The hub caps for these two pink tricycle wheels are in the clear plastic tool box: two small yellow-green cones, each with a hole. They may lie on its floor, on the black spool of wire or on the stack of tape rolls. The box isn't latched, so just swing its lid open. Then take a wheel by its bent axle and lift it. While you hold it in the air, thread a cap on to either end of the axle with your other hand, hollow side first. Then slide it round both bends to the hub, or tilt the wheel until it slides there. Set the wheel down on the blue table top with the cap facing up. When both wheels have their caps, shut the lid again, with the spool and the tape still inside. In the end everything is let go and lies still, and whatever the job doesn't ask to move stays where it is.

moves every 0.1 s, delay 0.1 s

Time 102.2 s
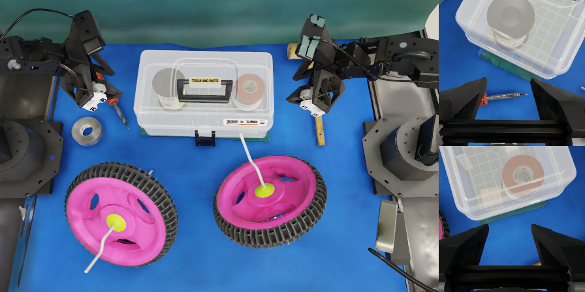C569 R537663345446581522536499593053 L440662350554581522540499408054

R506482501501500500508 L495483500500501501508
R502492501 L498494500
hold
R500499502
R500499502
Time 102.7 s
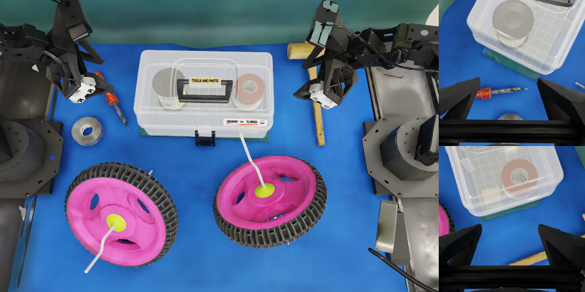C569 R539656345446581522536499593065 L438656350554581522540499408066

hold
hold
hold
hold
hold
hold
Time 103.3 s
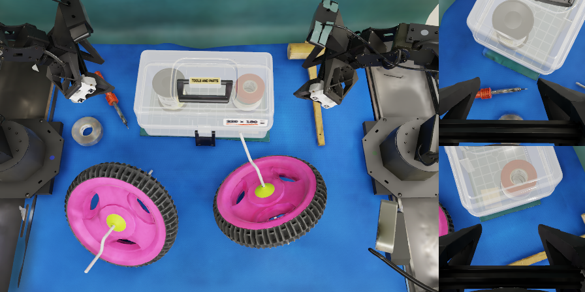C569 R539656346446581522536499593065 L438656350554581522539499408066

hold
hold
hold
hold
hold
